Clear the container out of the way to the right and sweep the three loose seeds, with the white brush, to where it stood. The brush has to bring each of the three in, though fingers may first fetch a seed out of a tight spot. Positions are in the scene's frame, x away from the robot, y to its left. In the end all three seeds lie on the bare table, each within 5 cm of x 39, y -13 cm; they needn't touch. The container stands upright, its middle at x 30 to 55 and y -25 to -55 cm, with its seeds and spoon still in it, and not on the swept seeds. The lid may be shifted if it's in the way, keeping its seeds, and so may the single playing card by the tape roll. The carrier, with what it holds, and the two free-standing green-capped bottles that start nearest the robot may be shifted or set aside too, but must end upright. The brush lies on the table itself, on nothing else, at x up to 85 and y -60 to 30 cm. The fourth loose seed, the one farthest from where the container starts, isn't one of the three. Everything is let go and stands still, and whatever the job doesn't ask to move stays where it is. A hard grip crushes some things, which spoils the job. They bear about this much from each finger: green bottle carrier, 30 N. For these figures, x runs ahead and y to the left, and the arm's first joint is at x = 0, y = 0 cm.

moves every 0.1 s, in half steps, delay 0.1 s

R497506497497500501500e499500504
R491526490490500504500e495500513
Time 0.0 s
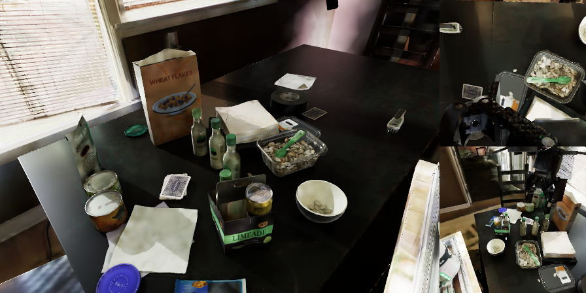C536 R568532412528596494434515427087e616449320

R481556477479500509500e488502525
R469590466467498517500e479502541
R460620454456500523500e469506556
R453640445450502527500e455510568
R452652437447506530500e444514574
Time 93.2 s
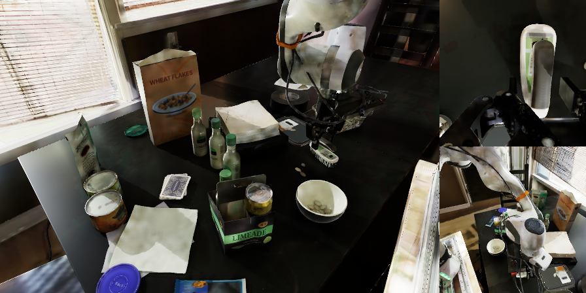C536 R574628415500600500411500454052e548486327

R500362489497502501515
R497346481497504501533
R496342473495506502523
R497392469495506502520
R499442470495506502513
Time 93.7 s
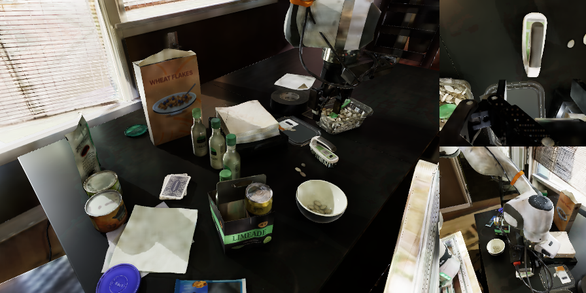C536 R574601417499600502412500453083e554477318

R504482474494506500500
R508498480495504496500
R506498485495504496500
R504496489497504497500
R499494491
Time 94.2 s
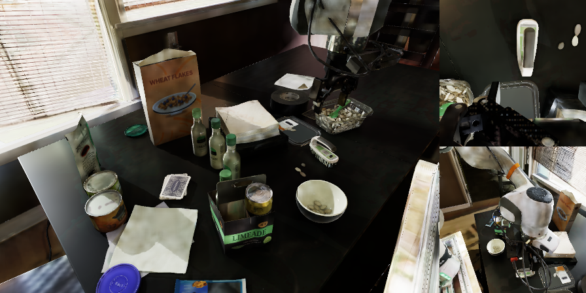C536 R575600414499600500411499454087e558473314

R498494495
R497496497
hold
hold
hold
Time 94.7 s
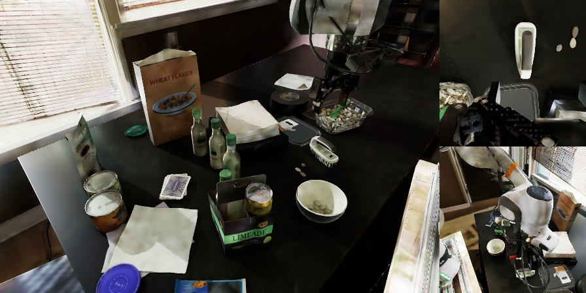C536 R574599413499600499411499455087e559472314

hold
hold
hold
hold
hold
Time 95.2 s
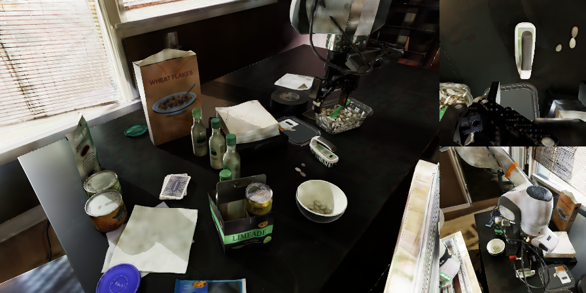C536 R574599413499600499410499455087e559472314

hold
hold
hold
hold
hold
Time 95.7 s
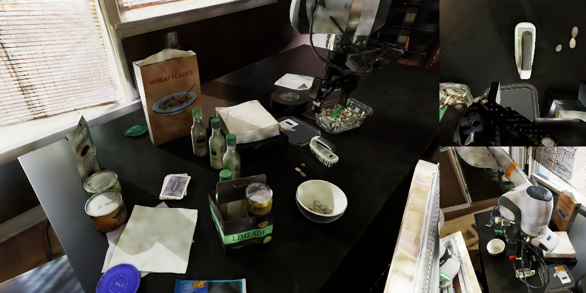C536 R574599413499600499410499455087e559472314

hold
hold
hold
hold
hold
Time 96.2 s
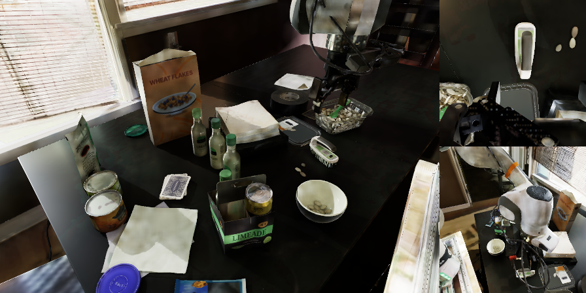C536 R574599413499600499410499455087e559472314

done
